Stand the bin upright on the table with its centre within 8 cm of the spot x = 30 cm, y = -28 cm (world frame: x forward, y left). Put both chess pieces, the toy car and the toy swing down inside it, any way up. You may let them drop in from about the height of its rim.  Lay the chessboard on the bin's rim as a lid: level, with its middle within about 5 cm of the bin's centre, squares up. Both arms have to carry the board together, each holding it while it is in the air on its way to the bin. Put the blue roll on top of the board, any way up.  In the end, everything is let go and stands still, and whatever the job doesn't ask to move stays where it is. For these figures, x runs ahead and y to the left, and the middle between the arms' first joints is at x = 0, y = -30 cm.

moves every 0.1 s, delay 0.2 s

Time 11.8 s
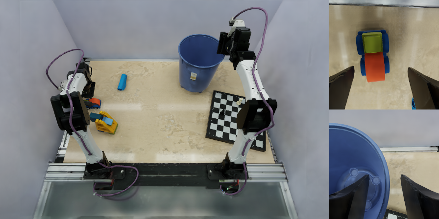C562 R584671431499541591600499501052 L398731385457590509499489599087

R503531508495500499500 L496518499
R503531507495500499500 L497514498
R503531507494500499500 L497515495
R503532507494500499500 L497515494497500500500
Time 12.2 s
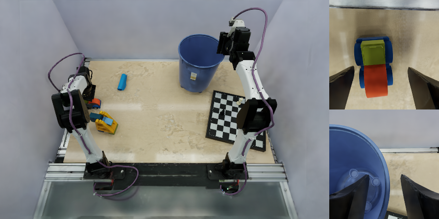C562 R584671432499540592600499501052 L397735386458590509499489599087

R503529506495500500500 L498514494497500500500
R503522503496500500500 L499511496
R503509501 L499506498
R503498501
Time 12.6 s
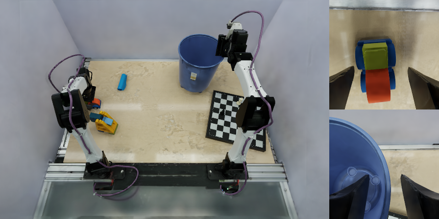C562 R584679433499545589600499501052 L397738385458591507499491600087

R502498500
hold
hold
hold
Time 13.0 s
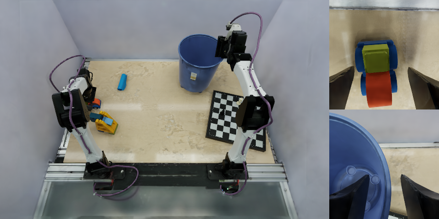C562 R584679433499545590600499501052 L396738385458591507499492600087

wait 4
R500499500500500500460 L500500499499500500460
R499499500500499500460 L500500500499500500460
R498499500500499500460 L500500500499500500460
R498499500500499500485 L500499500500500500460
R499499500500500500489 L500499500500500500460
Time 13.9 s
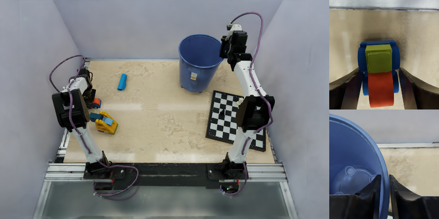C562 R584679433499544590600499502012 L396738385458591507499492600057

R500499500500500500489 L500500500500500500460
R498502498498500501489 L501500496498500500490
R496505495497499503490 L502501492496500499490
R493491494496498510490 L506483489495500498490
R491477492496497517490 L510465487494501497490
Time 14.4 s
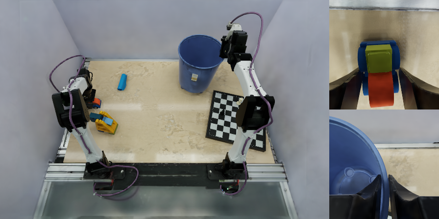C562 R584679433499544590600499502012 L396738385458591507499492600057

R481467483498493518490 L524443492497508495490
R475459474502490516490 L537425502503514493490
R465464461504487512490 L555417508510522490490
R456461450507484509490 L569414510513528487490
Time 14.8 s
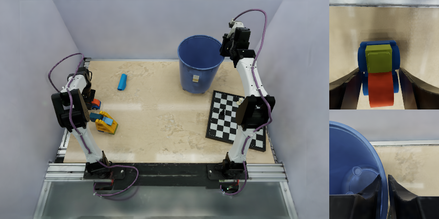C562 R583677432492549587600509504011 L399731381461592501502500600057

R447461441507482507490 L576418507515531486490
R441460441508480506490 L576423505514531485490
R440463444509479506490 L574426502515530486490
R444469445508480506490 L574424502517530486490
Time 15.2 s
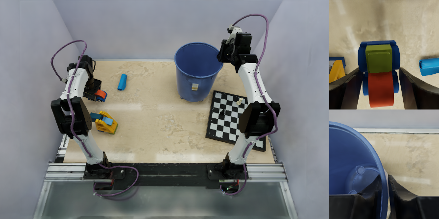C562 R574676417479551583598513516011 L417709383473594519527488596057

R447472445508481506490 L574422501520531486490
R448472447508482506490 L575419500522532486490
R448472447508482506490 L574418499523532487490
R448472447507482506490 L573418497524532487490
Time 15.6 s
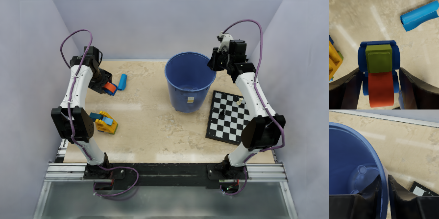C562 R560675402465552578594514532011 L437691384491593537549472582057

R450475447507483506490 L552438497519522490490
R452478448506484506490 L531458497514513493490
R453483448505484506490 L516473497509506495490
R454482451505485505490 L510479499507504496490
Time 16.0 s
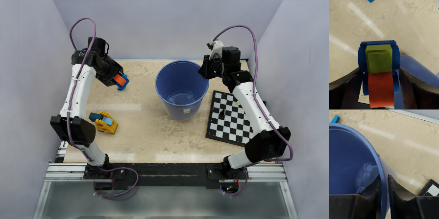C562 R546672388453549573587514547010 L452676384507586550563457565057

R460484457508487504490 L510479500507504496490
R464487462510488502490 L510479500508504496490
R476497473513493499490 L509479501508504496490
R485502486516496496490 L509479502508503497490
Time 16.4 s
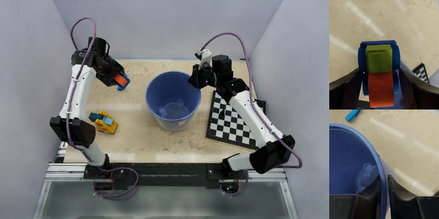C562 R533673375442549565579513560010 L452676383507587550563458565057

R492516491512498494490 L507481503507502497490
R496530494508499492490 L505485504506501498490
R498532497504500492490 L503493503504501499490
R499530497501500493490 L502500502
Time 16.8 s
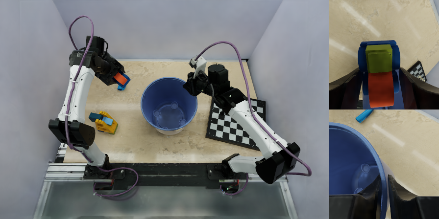C562 R529671370439541568576505565010 L453671383511583554563452561057

R500527496498499493490 L501503502
R500527495496499494490 L501505500
R499527494496499494490 L500506500
R499527494496499495490 L500506499
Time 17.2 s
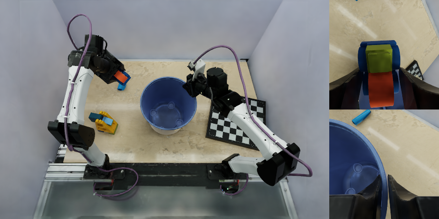C562 R529672371440539570576501565010 L454670384511582557563450559057

R499527494496499495490 L499506499
R499527494496499495490 L499506499
R499527494496499495490 L499505499
R499527494495499495490 L499503499
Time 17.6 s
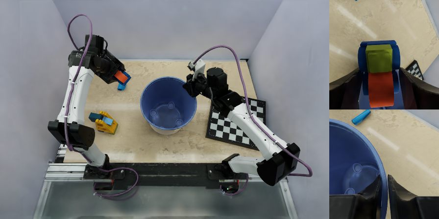C562 R529672371440539570576500565010 L454670384512582556563450559057

R499527494495499495490 L499502500
R499527494495499495491
R499526494495499495491
R499527494495499495540 L520493486499508501490
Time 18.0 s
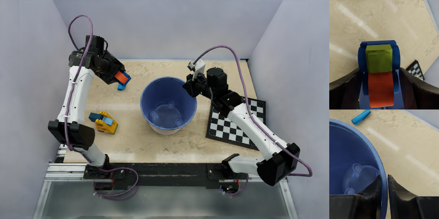C562 R529672371440539570576500565010 L454671384511582556563451560057

R499527494495499495540 L540484472499516501490
R499526494495499495537 L557476460500523500490
R499515494497500497505 L561467455503525499490
R499508492497499499500 L558467453505525499490
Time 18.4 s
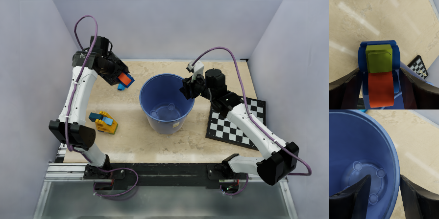C562 R529678371442544569576499565050 L464670379517583553571452552057

R503506492496500499500 L557470451505525499490
R509483487494501499500 L558477452504528502490
R514458481493502499500 L559483454504531504490
R527436488494511505500 L562491461506533507490
